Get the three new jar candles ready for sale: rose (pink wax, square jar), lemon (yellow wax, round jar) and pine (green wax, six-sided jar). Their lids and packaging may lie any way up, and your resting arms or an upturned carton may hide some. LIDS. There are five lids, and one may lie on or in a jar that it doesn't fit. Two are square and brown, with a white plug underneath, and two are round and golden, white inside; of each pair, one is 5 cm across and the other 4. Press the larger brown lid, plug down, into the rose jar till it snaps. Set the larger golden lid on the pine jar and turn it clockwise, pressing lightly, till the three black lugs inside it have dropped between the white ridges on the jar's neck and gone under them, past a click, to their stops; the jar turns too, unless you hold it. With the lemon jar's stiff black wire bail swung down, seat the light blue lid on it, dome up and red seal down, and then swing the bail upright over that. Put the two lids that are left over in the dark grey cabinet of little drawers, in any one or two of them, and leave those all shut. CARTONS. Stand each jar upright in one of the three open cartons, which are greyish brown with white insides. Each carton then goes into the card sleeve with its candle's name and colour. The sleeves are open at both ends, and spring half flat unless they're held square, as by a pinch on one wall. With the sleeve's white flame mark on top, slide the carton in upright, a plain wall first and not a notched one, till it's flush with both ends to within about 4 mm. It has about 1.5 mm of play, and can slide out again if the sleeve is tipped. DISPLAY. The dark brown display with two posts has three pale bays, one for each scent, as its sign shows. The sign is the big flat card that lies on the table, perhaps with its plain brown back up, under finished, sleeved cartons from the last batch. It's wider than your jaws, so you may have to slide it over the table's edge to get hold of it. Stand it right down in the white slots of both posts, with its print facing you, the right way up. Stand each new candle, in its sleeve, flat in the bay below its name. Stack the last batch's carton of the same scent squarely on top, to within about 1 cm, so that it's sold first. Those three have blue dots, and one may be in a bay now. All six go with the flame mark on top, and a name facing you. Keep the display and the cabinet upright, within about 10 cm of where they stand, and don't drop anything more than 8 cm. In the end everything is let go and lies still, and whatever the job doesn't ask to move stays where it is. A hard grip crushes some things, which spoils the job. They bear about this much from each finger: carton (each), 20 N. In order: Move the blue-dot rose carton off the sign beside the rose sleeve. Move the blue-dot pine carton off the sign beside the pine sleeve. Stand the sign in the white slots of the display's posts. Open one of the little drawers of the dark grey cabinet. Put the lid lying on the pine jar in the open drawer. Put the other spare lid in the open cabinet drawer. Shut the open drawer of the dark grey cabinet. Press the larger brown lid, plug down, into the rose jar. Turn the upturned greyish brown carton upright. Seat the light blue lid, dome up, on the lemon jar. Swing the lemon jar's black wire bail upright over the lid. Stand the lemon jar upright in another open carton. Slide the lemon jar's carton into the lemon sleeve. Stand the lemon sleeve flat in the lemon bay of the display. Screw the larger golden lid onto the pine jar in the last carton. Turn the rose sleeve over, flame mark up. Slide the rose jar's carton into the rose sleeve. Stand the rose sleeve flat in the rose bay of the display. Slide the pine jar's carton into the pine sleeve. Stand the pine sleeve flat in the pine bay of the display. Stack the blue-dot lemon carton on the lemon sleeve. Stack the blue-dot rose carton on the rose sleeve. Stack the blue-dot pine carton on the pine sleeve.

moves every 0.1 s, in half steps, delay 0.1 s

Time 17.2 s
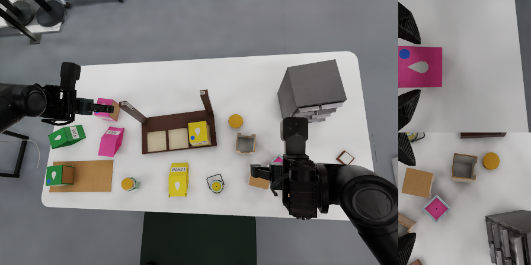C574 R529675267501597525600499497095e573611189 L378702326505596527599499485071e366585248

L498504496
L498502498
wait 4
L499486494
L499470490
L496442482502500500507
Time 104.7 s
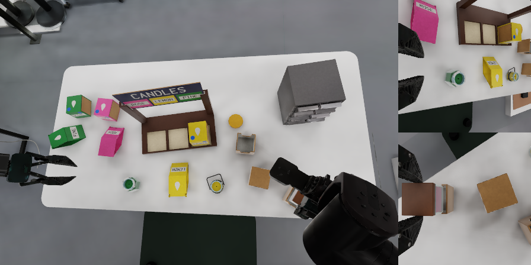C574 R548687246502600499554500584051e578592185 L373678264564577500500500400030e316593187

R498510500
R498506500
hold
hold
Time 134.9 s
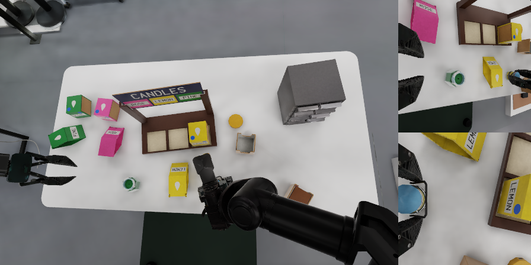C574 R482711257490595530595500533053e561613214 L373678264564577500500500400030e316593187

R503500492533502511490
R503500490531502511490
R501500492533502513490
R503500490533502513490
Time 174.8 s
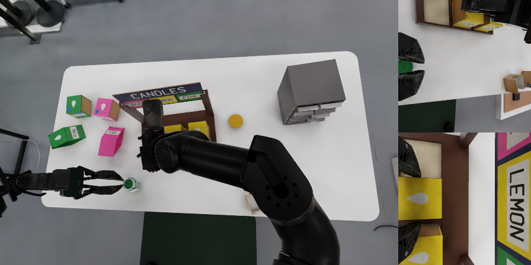C574 R447700298497593537600499509068e521603244 L410685255566575502503500400012e320586201

R501472488 L471514473506488477540
R504446482500496500500 L450536458505476465540
R508430477500494500500 L443546453506472455526
R540444478497470490500 L442562459501476464514
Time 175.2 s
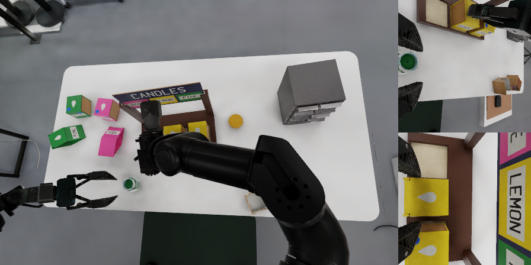C574 R448694294497593536599499510068e524600244 L405687251579559513513505401053e317595189

R533474489497472492500 L459556472500486476507
R556482497497466486500e528472493 L465562471500490478500e537542611
R535490493497472490500e518486494 L475554470498492480500
R557490503497462486500 L491558491496494480500
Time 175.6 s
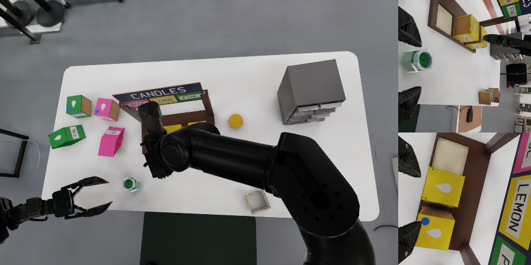C574 R456689290497595532594492533068e530593243 L398695248588540525526504403063e321599202

R574496493492440481500 L506554522500492478500
R597500507494432476500 L514548521500496484500
R595504511492432479500 L513538509497498492500
R590512514492434481500 L507518507
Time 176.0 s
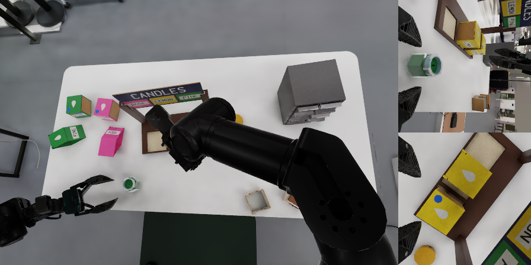C574 R470689289496597525569485570068e533587242 L399703252591529530531500405063e330615211

R555506513497462488500e515496493 L502506502
R549512507495462490500e517498492
R530510503493468495500 Le493504487
R549514513493456491500 Le493504485
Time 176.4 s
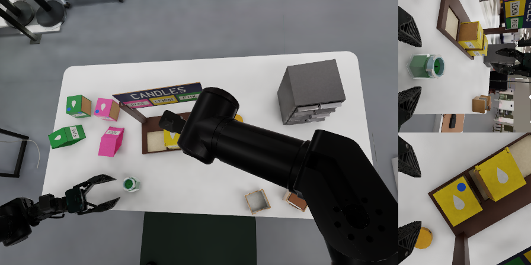C574 R483692291497598519541484590068e536584241 L400705252591528530531499405063e331617212

R559520525491436489500 L498496504
R569526534491426485500
R564526540491426485500
R549524554491426489500
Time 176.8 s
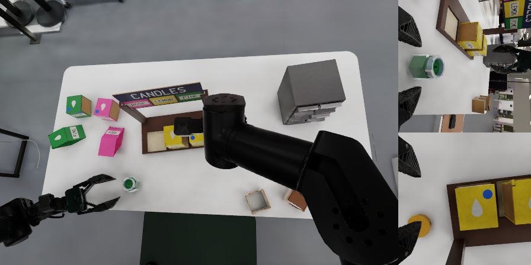C574 R493696296497599511495489599068e537581240 L399705253591528530531500405063e330617210

R540524563489428491500e477536514
R532524561491436491500e467554517
R521524556491444495500
R508516543494460497500 Le495504488
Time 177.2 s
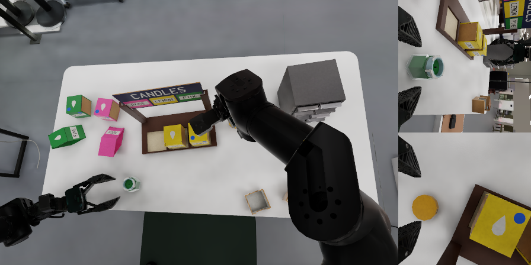C574 R500701308499600503447497585068e532586242 L399705253591528530531500405063e330617210

R509510533498474496500 Le495504486
R499506514498486498500
R499502506
R494500501
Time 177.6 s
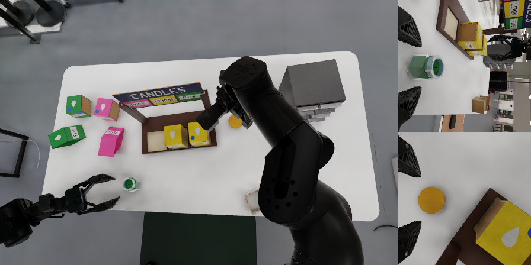C574 R502703313501600500434500575068e526593244 L399705253591528530531500405063e330617209

R494498501
R494498501
R494498501
R496498500
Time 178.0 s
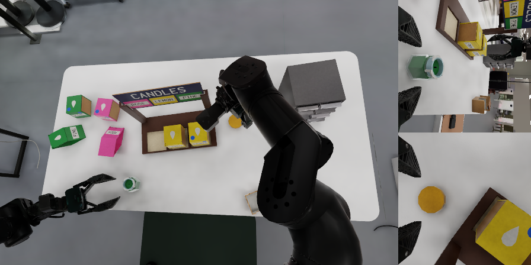C574 R502702313501600500434501575068e525594244 L400705253591528530531500405063e330617209

hold
hold
R498520498 L514518505500498500500
R498536498 L527530508500496500500
R499536494 L527526506
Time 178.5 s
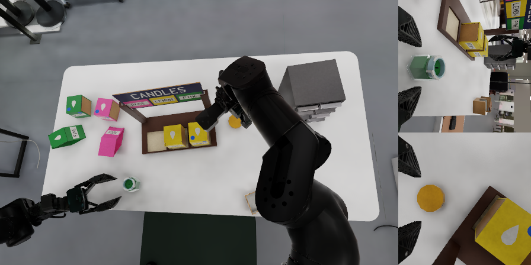C574 R501704313500600500434500575068e524595245 L401707253591528531533500405063e331619209

R500530498500498500500 L523518506502498500500
R502526500 L521516510
R502524498 L523512508
R502516498 L513508507
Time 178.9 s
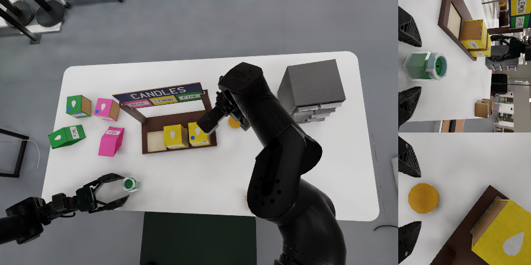C574 R501710313500600500433500574068e522599245 L406710254590528532534500406063e334623211

R502514500 L511506507
R502514500 L511506507
R500516500 L515504509
R500516500 L515504507
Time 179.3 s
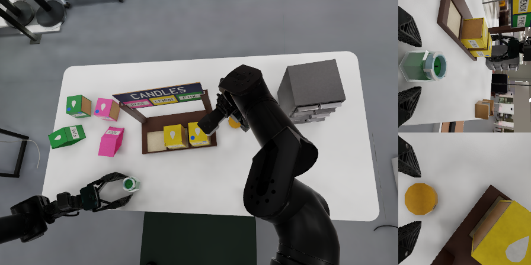C574 R501713313500600500433500574068e521602244 L408712255590528532534500406063e335624212

R500516500e500522496 L515504507
R502510500500500500460e506516495 L509502505500498500460
R498504498500502502460 L505500506500498500460
R504500500500502500460 L500498502500500500460
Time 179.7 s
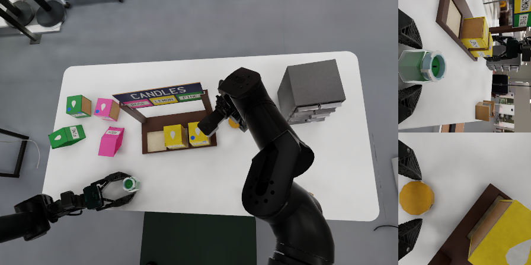C574 R500715313500600500433500574056e520605244 L410713256590528533534500406053e336625213

R504500500500500500460 L500498502500500500460
R504500502500500500460 L500498502500500500460
R504500502500500500460 L500498502500500498460
hold
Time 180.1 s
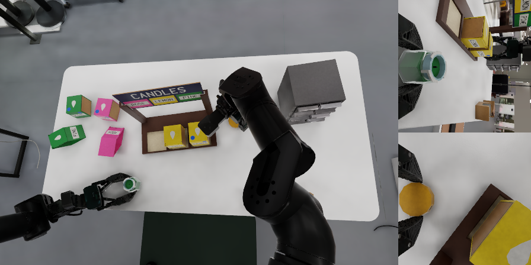C574 R501715313500600500433500574052e520605244 L410712256590528533534500406048e336625213

hold
hold
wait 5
L514482501500502500490
L530462501500504500490
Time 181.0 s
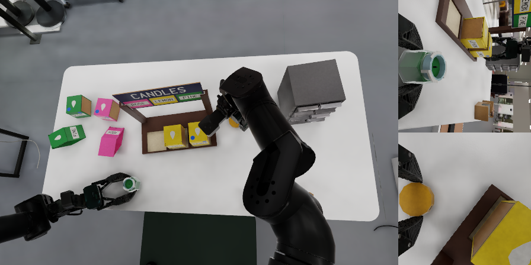C574 R501715313500600500433500574052e520605244 L410712256590528533534500406048e336625213

L553466505502508500490
L567482506502510500490
L570492501500510500490
R500490498 L570492499500512500490
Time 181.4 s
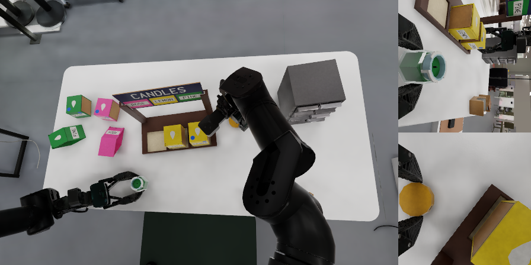C574 R501715313500600500433500574052e520605244 L420708256592528528529500404048e336620216

R500478500 L572494499500512500490
R504472502 L570494499500510498490
R504462498 L570494501500510498490
R503452490500504500490 L572498501500512500490
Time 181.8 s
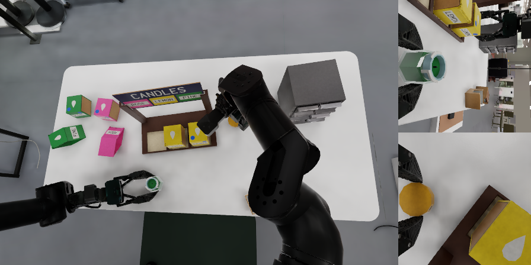C574 R500711312500600500432500574052e523601244 L435707256594528520521500402048e341621222

R503450490e545460492 L566498502502512500490
R503454472502504500490e559456482 L560498500502510498490
R496456452502506502490 L558504503500508500490
R494452440500506502490 L560506500500510500490
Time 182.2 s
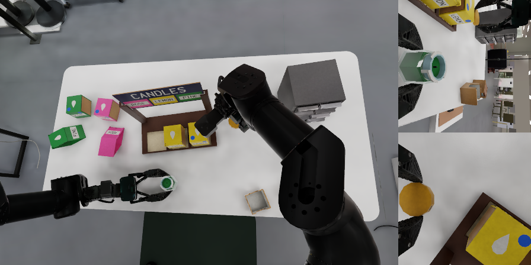C574 R501702308501600500435500576052e532593242 L448707256595528513514500401048e348623227

R498466460 L542502498500508500490
R492472457500506500490 L540504500500506500490
R487472445500508500490 L548506500500508500490
R480466434500508502490 L562504500500510500490
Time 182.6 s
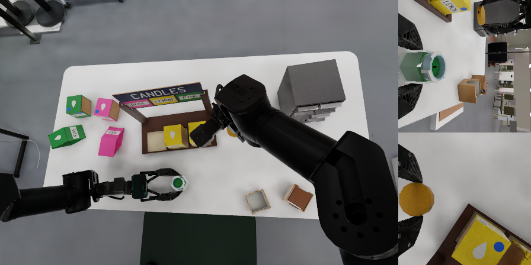C574 R499696298501600500438500579052e541585238 L457708256596528508508500400048e354624231

R488476457 L540504500500506500490
R480482458500506500490 L522506500
R471484448500510500490 L512514499500502502490
R460482437500508500490e515498489 L516516499
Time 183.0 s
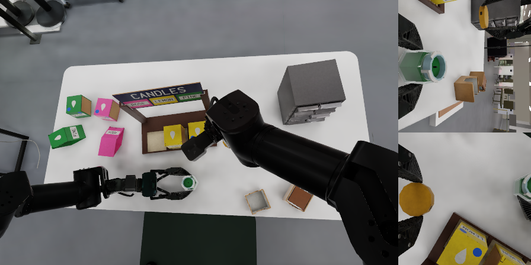C574 R495691288501600500443500582052e545581235 L465709256596528504505500400048e359627233

R472486456e513504491 L510510501
R468492455498506502490 L504510500
R463494449500512502490 L500510500
R452492440500510502490 L500510500
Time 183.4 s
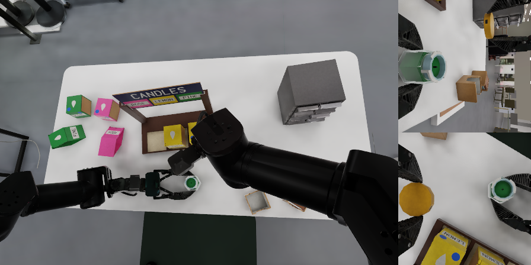C574 R489689278501600500448500585052e546581234 L466712256596528504504500400048e361628233

R462494455 L500506500
R458500460500506500490
R454504454500510500490
R440506443498508500490
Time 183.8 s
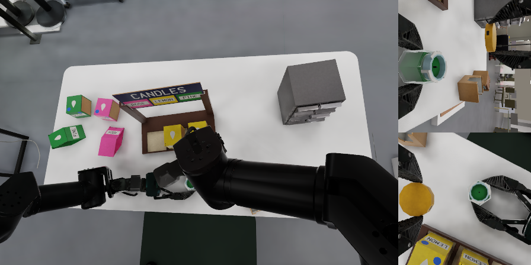C574 R481688269500600501453500588052e544582236 L466713256596528504504500400048e362629232

R460504464
R457512470500504500490
R455518474500508500490
R451520468
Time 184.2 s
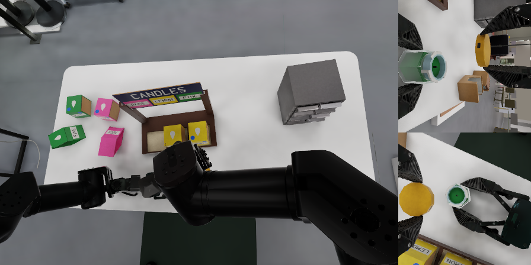C574 R472690262501600500458500591052e538586240 L466713256596528504504500400048e362629232

R462516477500504500490
R472512483
R479514486500504500490
R487514491
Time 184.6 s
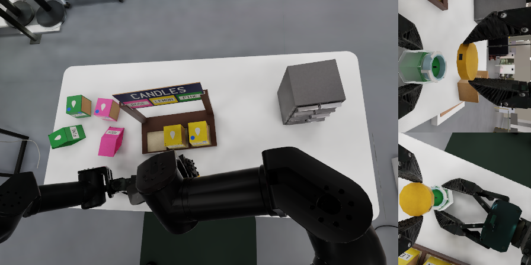C574 R464693258500600500460500592052e531591243 L466713256596528504504500400048e362629232

R491514493
R491512495
R492512497
R496508498
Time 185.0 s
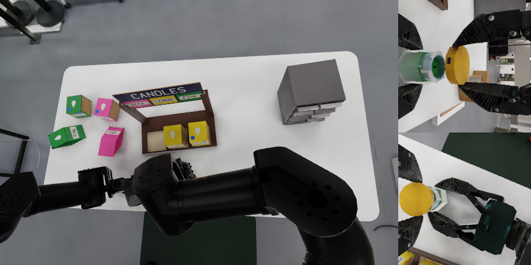C574 R462696257500600500461500592052e529594243 L466713256596528504504500400048e362629232

R500510500
R502512500
R502510500
R502504500
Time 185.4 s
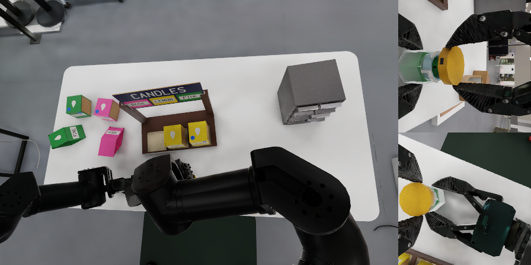C574 R462698257500600500461500592052e528595243 L466713256596528504504500400048e362629232

hold
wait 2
R502506498
R502512496
R502514496
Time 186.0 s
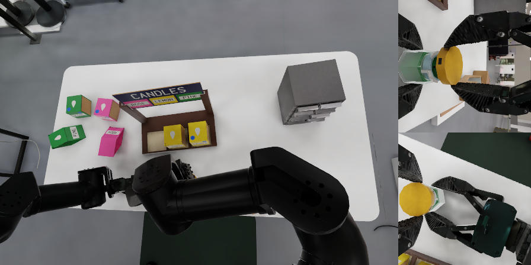C574 R462698257500600500461500592052e528596243 L466713256596528504504500400048e362629232

R502512498
R502510500
R500510500
R500508500
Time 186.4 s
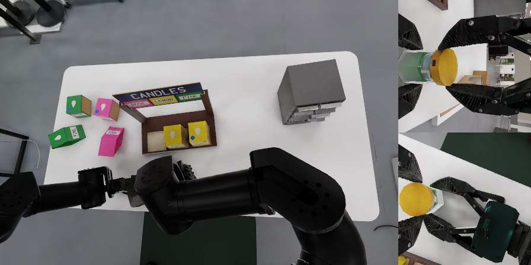C574 R462701256500600500461500592052e528597243 L466713256596528504504500400048e362629232

R500506500
R500506500
R500506500
R500506500
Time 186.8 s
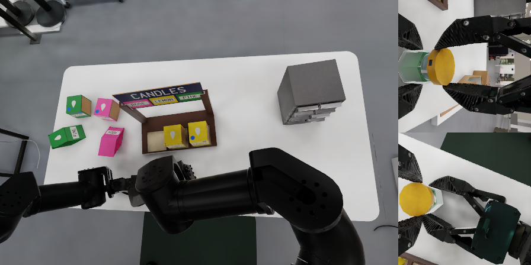C574 R462702256500600500461500592052e528598243 L466713256596528504504500400048e362629232

R500504500
hold
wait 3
R502506500
R500508500
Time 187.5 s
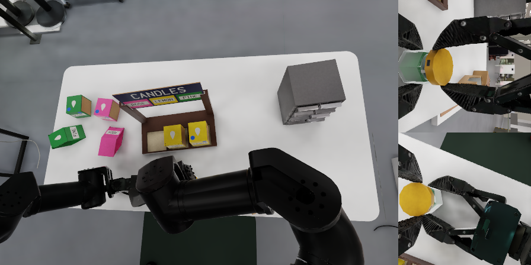C574 R462702256500600500461500592052e527598243 L466713256596528504504500400048e362629232

R500510500
R500510500
R500506500
hold
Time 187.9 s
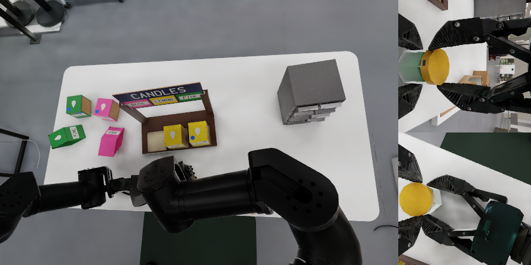C574 R462704256500600500461500592052e527600243 L466713256596528504504500400048e362629232

R500502500500514498490
R500502500500528498490
R498502500500534500490
R498502500500534502490
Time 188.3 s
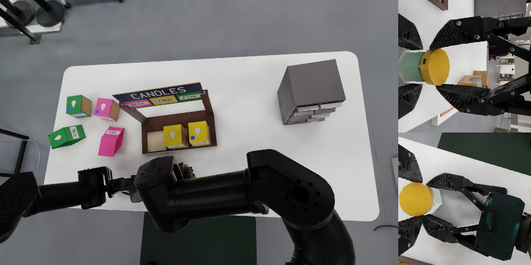C574 R462704256502600500473500596052e526604243 L466713256596528504504500400048e362629232

R500502500500532502490
R498502500498532500490e491538491
R500502500498532500490e486512499
R500502502500532500490
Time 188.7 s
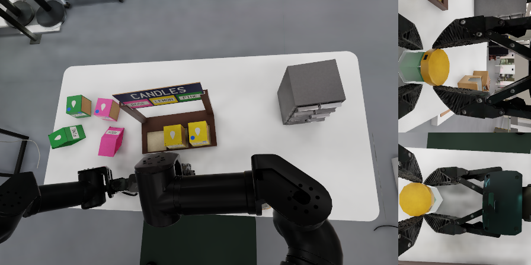C574 R462704256501600500496500600052e525612241 L466713256596528504504500400048e362629232

R500502502500532500490
R500502502500532500490
R500502502498534500490
R500502502498534500490
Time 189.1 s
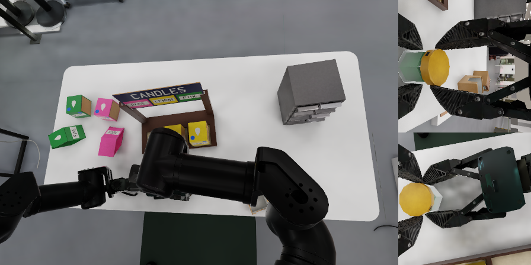C574 R462704257501600500518499598052e523612241 L466713256596528504504500400048e362629232

R500502502498534500490
R500502500498534500490e511478505
R502502502500536500490e515462509
R504502502500536500490
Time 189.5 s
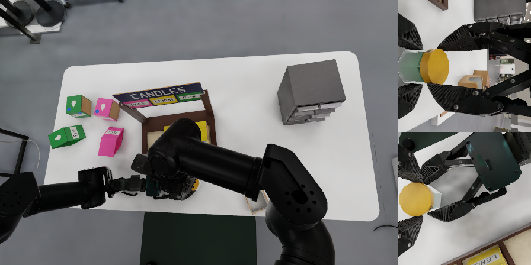C574 R462704257501600500541500591052e523612241 L466713256596528504504500400048e362629232

R504502502500538500490
R502502502500540500490
R502502500500540500490
R502502500500540500490
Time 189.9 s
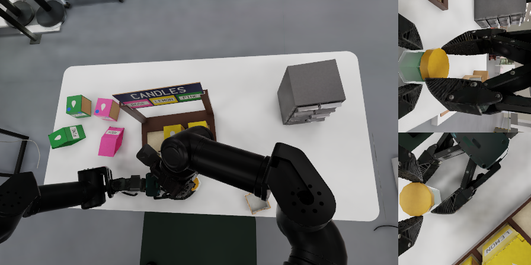C574 R462704257501600500564499576052e527610240 L466713256596528504504500400048e362629232

R502502498498538500490
R502502498498538502490
R502502498500540502490
R502502498500540500490
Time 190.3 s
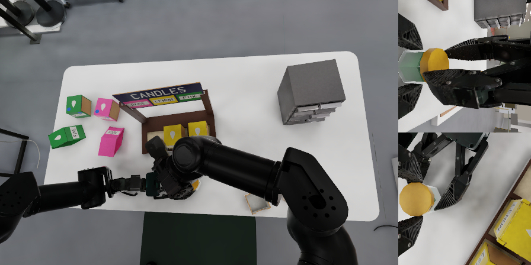C574 R462704257501600499583500556052e531612238 L466713256596528504504500400048e362629232

R502502498500524500490
R500502500500508502490
R500500500
hold
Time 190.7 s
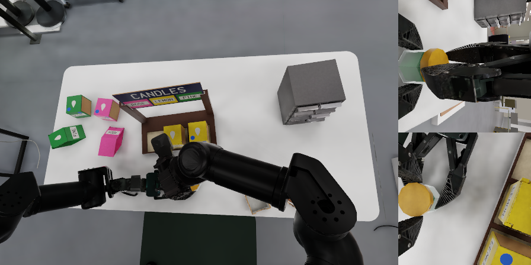C574 R462704257501600500590500544053e534613236 L466713256596528503504500400048e362629232

hold
L500500502500500498517
L500500502500500498517
L500500500500500500515
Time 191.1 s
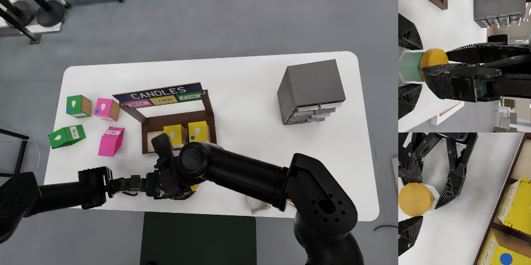C574 R462704257500600500590500544053e534613236 L466713256596528503504500400048e362629232

L496508496500502502507
L496506498
L496504498
hold
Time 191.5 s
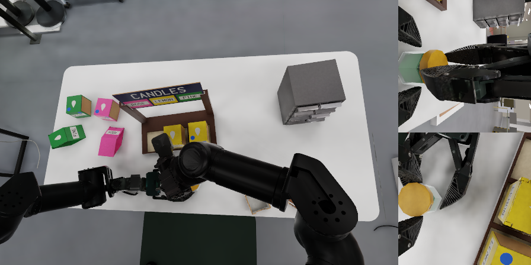C574 R462704257500600500590500544053e534613236 L466712256596527503503500400063e362630232

hold
L484498500
L470492499
R502486498 L448474501
